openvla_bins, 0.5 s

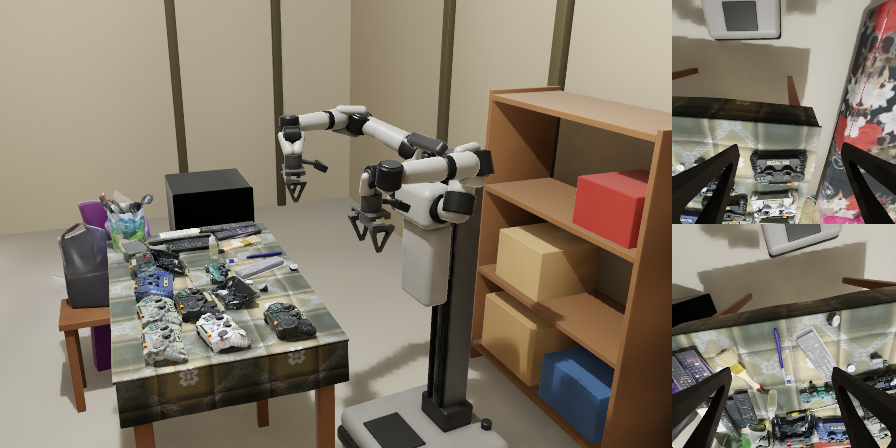R -135 -95 2014, 0 94 35, 19 34 -92, 89. L 90 48 1635, 0 94 35, 44 31 -84, 89. Base. Camera 816, 0 -94 -34

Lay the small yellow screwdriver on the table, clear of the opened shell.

128 128 128 128 128 128 253 128 128 128 128 128 128 252 148 130 132
